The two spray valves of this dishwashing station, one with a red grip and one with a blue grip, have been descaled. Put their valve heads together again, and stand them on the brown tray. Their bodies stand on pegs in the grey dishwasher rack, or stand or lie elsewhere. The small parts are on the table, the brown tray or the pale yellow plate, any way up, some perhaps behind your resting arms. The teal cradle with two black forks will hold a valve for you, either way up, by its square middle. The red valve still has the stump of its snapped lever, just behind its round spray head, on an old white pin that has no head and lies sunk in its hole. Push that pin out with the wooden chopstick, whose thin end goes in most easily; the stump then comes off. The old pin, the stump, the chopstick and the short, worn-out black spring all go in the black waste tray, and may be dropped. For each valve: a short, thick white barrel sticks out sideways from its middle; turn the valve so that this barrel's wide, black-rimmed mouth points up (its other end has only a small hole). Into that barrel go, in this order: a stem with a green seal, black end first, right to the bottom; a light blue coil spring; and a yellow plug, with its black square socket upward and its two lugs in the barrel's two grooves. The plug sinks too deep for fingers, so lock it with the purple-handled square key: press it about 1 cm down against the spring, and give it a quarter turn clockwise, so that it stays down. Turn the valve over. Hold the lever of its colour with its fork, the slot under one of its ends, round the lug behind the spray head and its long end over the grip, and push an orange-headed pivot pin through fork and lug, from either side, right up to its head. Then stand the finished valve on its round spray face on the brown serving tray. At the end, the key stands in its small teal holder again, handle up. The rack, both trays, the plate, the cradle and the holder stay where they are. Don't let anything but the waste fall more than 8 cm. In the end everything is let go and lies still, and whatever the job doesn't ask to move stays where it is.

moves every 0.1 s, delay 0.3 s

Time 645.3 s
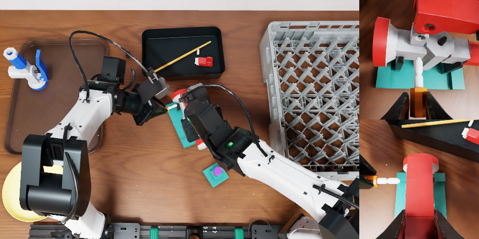C570 R507694329471571564591501540023 L489701332572569512539474412014

R500501500501501500490
R501502500
R502505500501502500490
R503506500
R503507500
R503508500
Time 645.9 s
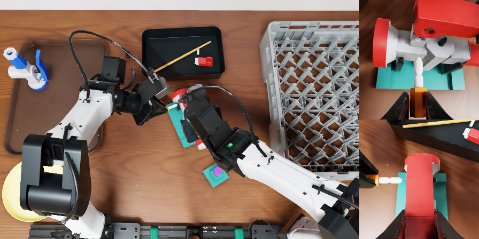C570 R507694329470570565591501541023 L489701332572569512539474412014

R502508501
R502505500
R501503500
R502503499
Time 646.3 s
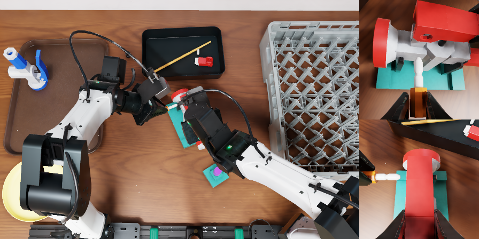C570 R507697329471570565591501540023 L489701332572569512539474412014

R502503499
R502503500
R502503499
R502503499
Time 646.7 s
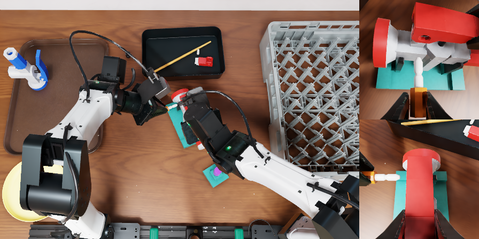C570 R507697329471569566592500540023 L489701332572569512539474412014

R502503500
R502503500
R502502500
R502502500
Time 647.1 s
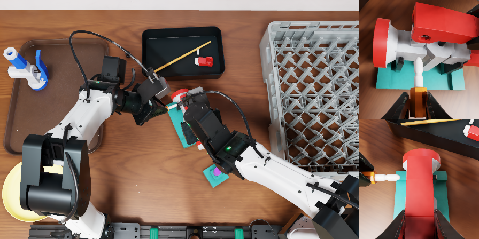C570 R507697329471569566592501540023 L489701332572569512539474412014

R502502500
R502502500
R501502500
R501502500
R501502500
R501502500
R501502499
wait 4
R503501501
R506501502
R504501502
R504502501
R504501501
R504501501
R504502501
R504501501
R504502501
R503502500
R500497501
R497489504503499502490
R497488505504500502490
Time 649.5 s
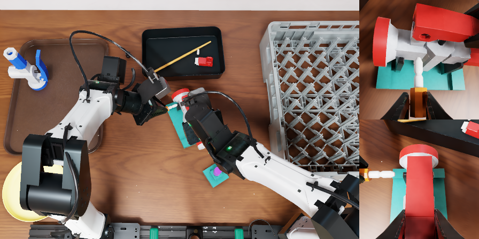C570 R508699328472571565592500539023 L489701332572569512539474412014

R497489505504500502490
R497489504503500502490
R498489504503501502490
R498490504503501502490
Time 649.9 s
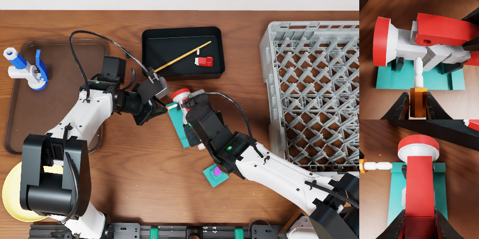C570 R509700328472572564592500540023 L489701332572569512539474412014

R498490504503501502490
R498491503503501501490
R499492503
R499493502
R498494502
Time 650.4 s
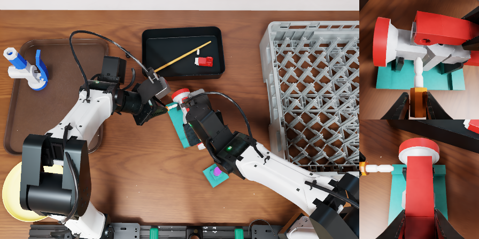C570 R508700328472571564592500540023 L489701332572569512539474412014

R498496501
R498498500
hold
hold
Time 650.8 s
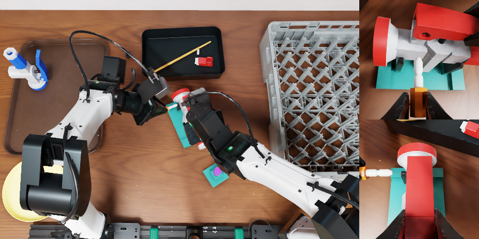C570 R508698329472570566592500539023 L489701332572569512539474412014

hold
R498500500499499501490
R498501500498499502490
R498502500498499504490
R498504499497499505490
R500506499495498506490
R501509498494498507490
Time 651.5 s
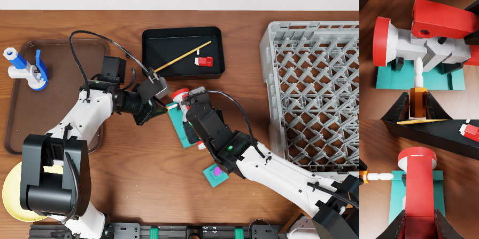C570 R508697329471569566592500539023 L489701332572569512539474412014

R498512495494497506490
R496516491495497504490
R497519489494497502490
R500521489494497500490
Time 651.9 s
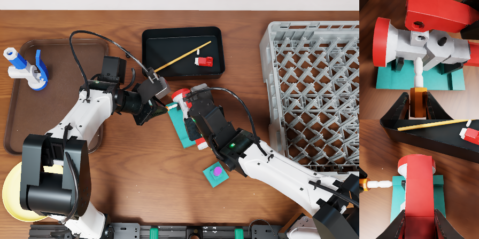C570 R508696331468567567592505539023 L489701332572569512539474412014

R502521489494497499490
R502521489494497499490
R502521489494497498490
R502520489494497499490
